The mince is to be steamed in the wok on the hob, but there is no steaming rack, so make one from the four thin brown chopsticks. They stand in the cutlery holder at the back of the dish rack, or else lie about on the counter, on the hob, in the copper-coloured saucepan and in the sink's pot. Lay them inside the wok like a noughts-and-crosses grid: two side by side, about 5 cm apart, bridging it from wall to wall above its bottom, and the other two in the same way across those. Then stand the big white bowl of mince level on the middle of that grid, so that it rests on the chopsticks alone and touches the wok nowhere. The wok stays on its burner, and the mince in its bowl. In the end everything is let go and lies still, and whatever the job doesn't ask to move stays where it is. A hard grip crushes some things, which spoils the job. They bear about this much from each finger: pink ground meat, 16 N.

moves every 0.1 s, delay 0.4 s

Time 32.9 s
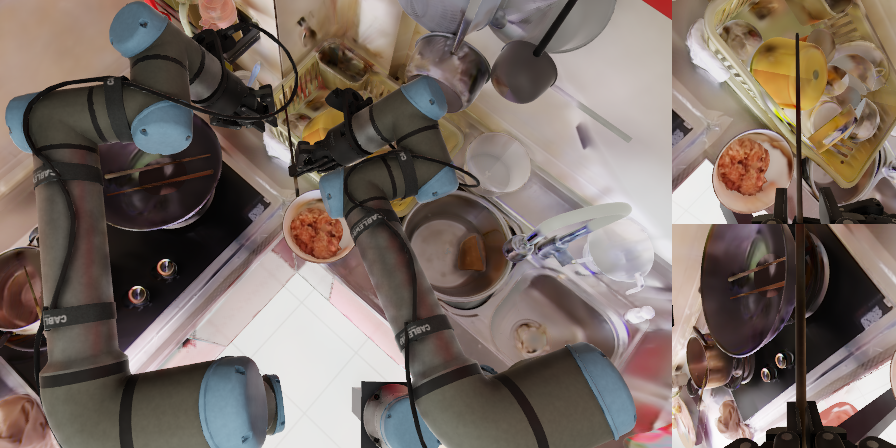C572 R488724349429569489569572510007 L478707366548588507587452513024

L512520502
L521536502
L525543502499500500500
L522540502
L516529502
L508515502
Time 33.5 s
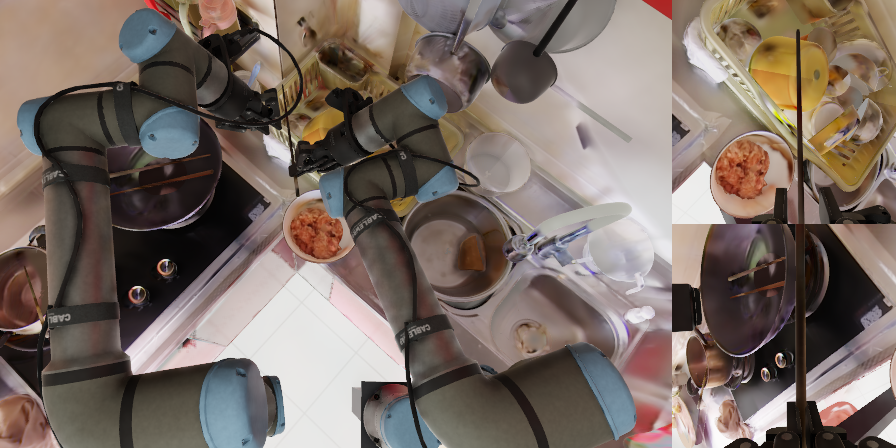C572 R488724349429569489569572510007 L480711366548588508587452513024

L504507501
L501501501500500500476
L500501500500500500476
L500501500500500500476
L500501500500500500491
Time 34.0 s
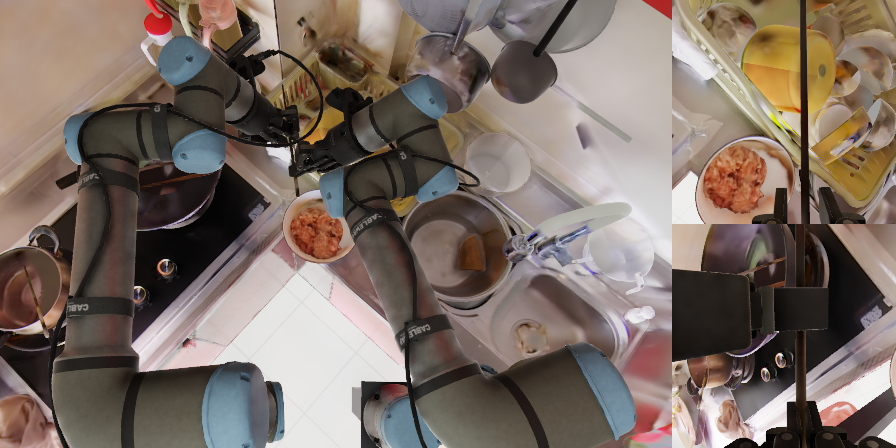C572 R488724349429569489569572510007 L488724367548588507587452514024

L500500500500500500494
L500500500500500500494
L500500500500500500494
hold
hold
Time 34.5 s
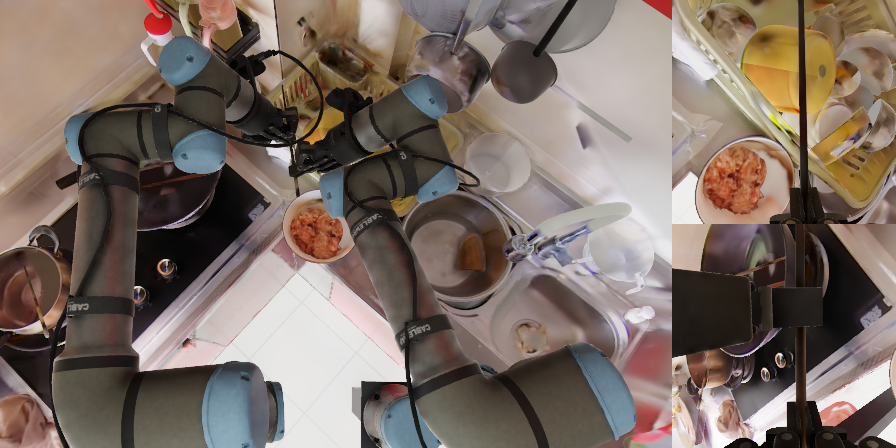C572 R488724349429569489569572510007 L488725367548588507587452514006

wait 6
R500500500500500500533
R500500500500500500533
R500500500500500500533
R500501500500500500522
R500501500500500500510
hold
hold
hold
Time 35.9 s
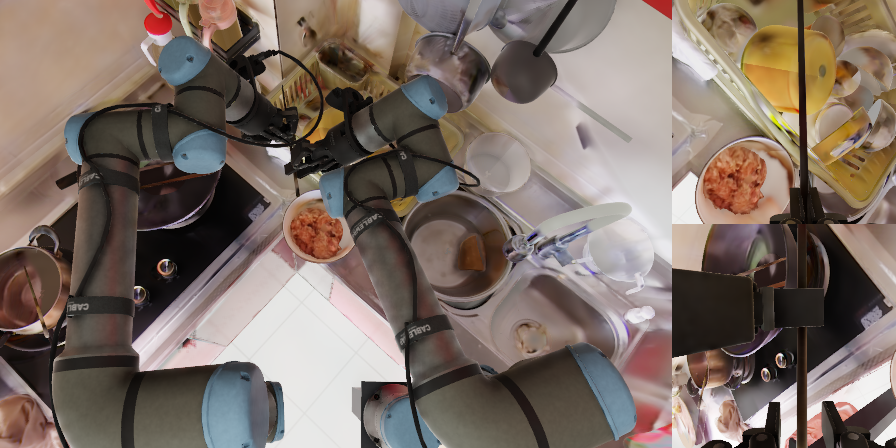C572 R488723349429569489569572510035 L488725367548588507587452514006

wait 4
R507494501
R513487502
R528482496501500497500 L490502498
R538483487502500493500 L480505497
R550490473503500488500 L459508496499499502494
R554496465503500485500 L446509497499499505494
R551501464503500485500 L431511498498498509494
